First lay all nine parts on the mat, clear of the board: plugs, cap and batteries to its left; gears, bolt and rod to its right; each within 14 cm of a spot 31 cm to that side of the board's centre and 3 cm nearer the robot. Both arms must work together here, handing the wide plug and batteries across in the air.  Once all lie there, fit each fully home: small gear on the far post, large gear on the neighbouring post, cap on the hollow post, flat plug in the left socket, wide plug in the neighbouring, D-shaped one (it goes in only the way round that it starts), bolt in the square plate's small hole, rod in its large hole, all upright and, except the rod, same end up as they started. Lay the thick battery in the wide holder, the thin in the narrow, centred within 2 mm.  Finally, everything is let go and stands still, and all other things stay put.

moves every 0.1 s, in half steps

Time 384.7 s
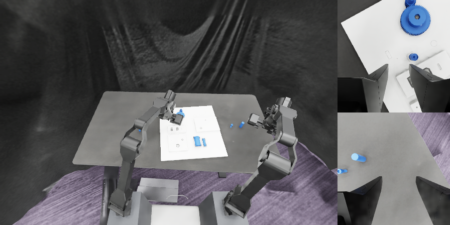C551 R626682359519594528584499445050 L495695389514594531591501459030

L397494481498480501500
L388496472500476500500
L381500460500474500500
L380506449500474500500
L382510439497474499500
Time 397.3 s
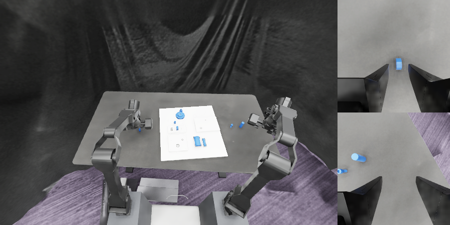C551 R626682359519594528584499445050 L448700379498594535600501504028

hold
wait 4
L501510502498496501500
L502518504498494501500
L502524505
L500522504
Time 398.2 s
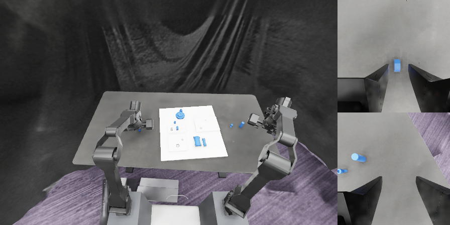C551 R626682359519594528584499445050 L449703379498594534600500506028

L497518503
L498516501
L498508501500498500477
L499504498500498500477
L500502500500500500489
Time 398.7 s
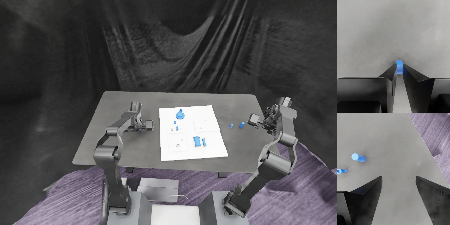C551 R626682359519594528584499445050 L449705379497594534600500507007

hold
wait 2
L500486500
L502472499
L513454499
L522440499
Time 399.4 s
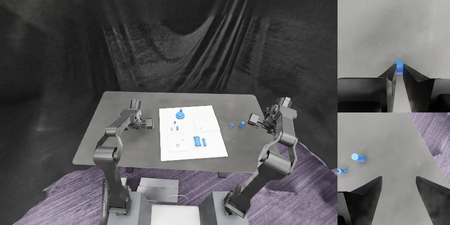C551 R626682359519594528584499445050 L450699379497594534600500506007

L523444498
L522454499
L513476499
L504492500
hold
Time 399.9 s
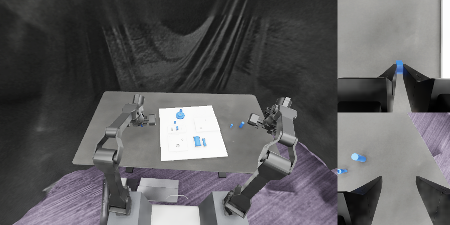C551 R626682359519594528584499445050 L454692379497594534600500506007

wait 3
L527504505499500494500
L594512512497500484500
L669522513493502475500
L715528499489502470500
L705530481488502473500
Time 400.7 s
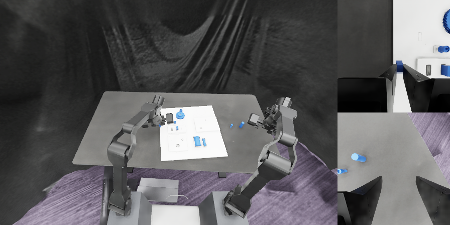C551 R626682359519594528584499445050 L487697380512595529599485507007

L641522477490500483500
L559510489494500492500
L509502500
hold
hold
